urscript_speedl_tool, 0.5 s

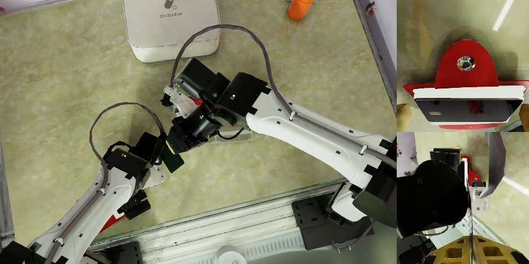R -54 641 74, -60 68 -43, 57 73 37, 1. L -192 777 -24, -29 94 -17, 49 -1 -87, 92. Camera 808, 0 99 17, 100 0 0

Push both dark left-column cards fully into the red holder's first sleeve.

speedl(in_tool([-0.001, 0.001, 0.000, 0.00, 0.00, 0.00]), a=5) # right
rq_move(255) # right
speedl(in_tool([-0.019, 0.001, 0.007, 0.00, 0.00, 0.00]), a=5) # left
rq_move(0) # left
